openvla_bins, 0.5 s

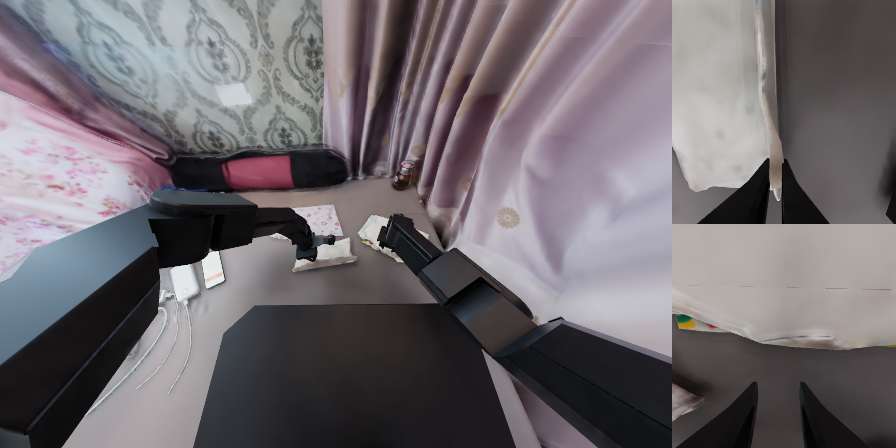R 203 94 734, 1 54 84, 92 32 -22, 31. L -88 132 716, 19 68 71, 8 71 -70, 8. Base. Camera 757, -1 -53 -85

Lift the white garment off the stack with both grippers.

128 128 128 128 128 128 83 131 149 119 110 133 127 0 128 128 128
